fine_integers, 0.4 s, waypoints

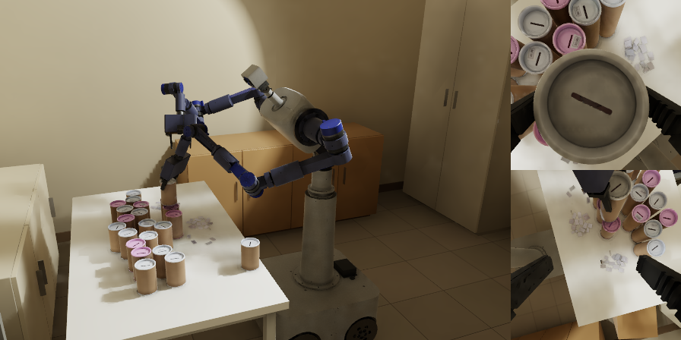R 636 -175 323, 11 40 -91, 97 -25 1, 82. L 731 -17 199, 32 -28 -90, -66 -76 1, 81. Base. Camera 990 1879 949, -31 -89 -34, -94 34 0
63610,-17492,32282,-22466,-17364,-5010,8154,73067,-1730,19887,27362,-10201,6102,8093,0,0,0

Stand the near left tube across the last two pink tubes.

63596,-17509,32285,-22481,-17283,-4991,8200,73155,-1551,21043,27370,-10114,6032,8196,0,0,0
